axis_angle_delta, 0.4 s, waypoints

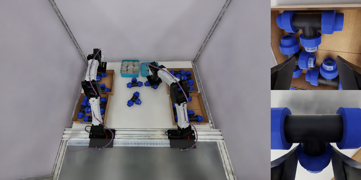R 416 -125 47, 20 8 -98, 39 -92 0, 55. L 519 378 117, 33 22 -92, -1 -97 -24, 71. Camera -159 -4 981, 49 5 -87, 1 -100 -5

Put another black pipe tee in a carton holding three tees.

right position: 0.7 -5.2 7.0; rotation: -0.10 0.07 0.99 17.1; gripper: 1.4
left position: -0.7 -7.9 0.6; rotation: -0.89 -0.36 -0.27 6.7; gripper: 7.6
